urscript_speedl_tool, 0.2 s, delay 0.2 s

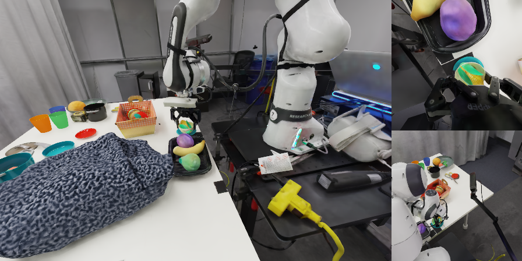R -59 390 740, 0 100 0, -97 0 24, 81. Camera 418, -2 48 88, 100 3 0

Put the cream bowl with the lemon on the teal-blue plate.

speedl(in_tool([-0.002, 0.005, 0.000, -0.01, -0.01, 0.00]), a=5)
rq_move(141)
